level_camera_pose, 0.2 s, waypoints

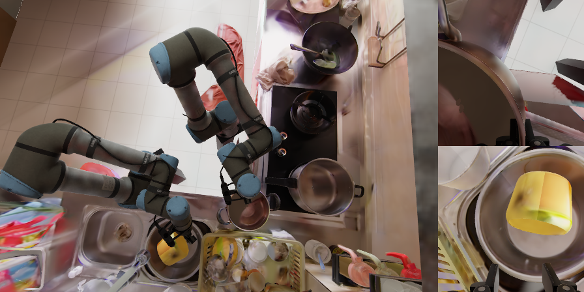R -152 1063 -185, -6 88 -46, -69 30 66, 47. L 104 1017 22, 1 100 0, -27 0 96, 8. Camera 1849, 0 98 21, 100 0 0
R462766204494588454431530566047 L526754256501600500473500596008

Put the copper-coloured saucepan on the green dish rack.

R464779206487577438450549572041 L529772255501600500477500597000
